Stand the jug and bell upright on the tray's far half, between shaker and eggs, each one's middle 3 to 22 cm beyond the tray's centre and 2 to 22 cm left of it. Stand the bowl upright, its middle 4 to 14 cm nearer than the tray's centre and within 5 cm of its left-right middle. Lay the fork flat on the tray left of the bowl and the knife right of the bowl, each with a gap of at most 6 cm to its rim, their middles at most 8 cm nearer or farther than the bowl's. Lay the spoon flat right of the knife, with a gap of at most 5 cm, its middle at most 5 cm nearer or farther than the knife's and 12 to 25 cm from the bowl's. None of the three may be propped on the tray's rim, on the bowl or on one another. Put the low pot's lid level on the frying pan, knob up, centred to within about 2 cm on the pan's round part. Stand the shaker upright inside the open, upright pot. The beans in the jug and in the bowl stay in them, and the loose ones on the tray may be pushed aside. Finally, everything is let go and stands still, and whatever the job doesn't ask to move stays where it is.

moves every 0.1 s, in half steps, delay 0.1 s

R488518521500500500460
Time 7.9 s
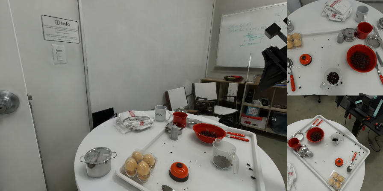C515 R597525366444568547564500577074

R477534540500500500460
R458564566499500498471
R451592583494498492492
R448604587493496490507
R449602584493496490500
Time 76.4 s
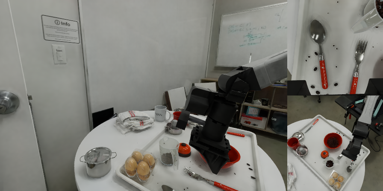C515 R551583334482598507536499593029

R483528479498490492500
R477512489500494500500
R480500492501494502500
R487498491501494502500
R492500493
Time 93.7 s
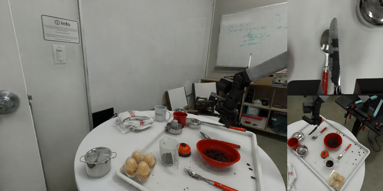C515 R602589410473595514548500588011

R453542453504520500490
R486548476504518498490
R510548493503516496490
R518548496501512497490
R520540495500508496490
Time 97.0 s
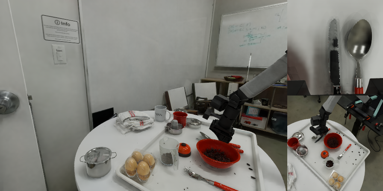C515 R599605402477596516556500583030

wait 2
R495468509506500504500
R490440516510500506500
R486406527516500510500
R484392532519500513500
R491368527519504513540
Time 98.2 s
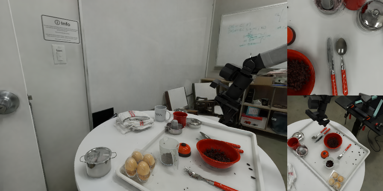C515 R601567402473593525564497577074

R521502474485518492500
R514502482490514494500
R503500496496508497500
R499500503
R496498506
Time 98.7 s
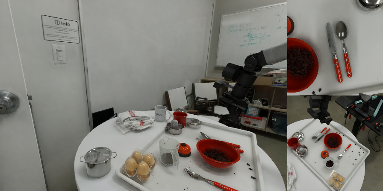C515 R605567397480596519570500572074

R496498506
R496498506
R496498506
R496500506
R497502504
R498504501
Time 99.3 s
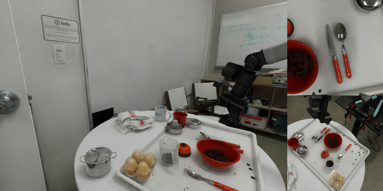C515 R604566398479596521570500571074

R500506500
R501508497
R501508497
R501506497
R501506497
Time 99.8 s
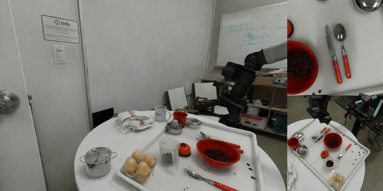C515 R604566398479596521570500571074

R501508497
R501506497
R501506497
R501506497
R499506498
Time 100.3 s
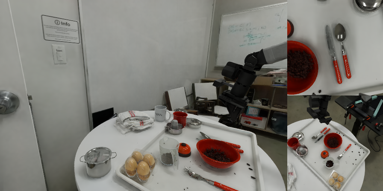C515 R604566398479596521570500571074

R501506497
R502506499
R502506499
R502506499
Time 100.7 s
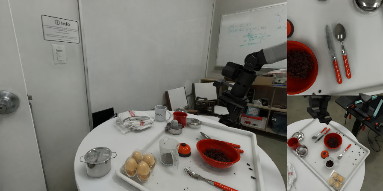C515 R604566398479596521570500571074

done
